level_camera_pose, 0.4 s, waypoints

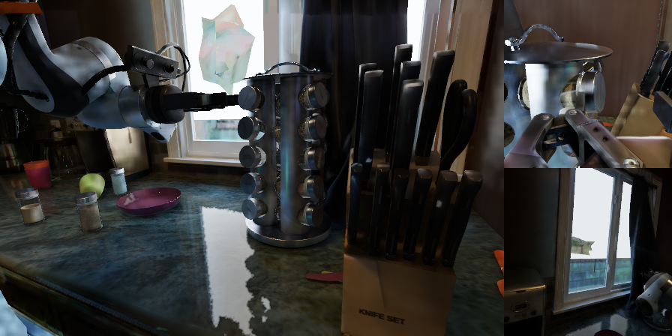R -37 -17 469, 96 -2 -29, -29 -1 -96, 69. Camera 278, -1 24 97, 100 4 0
R491496367596498471471499404069

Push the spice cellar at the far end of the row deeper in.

R496496358597500475475500403069
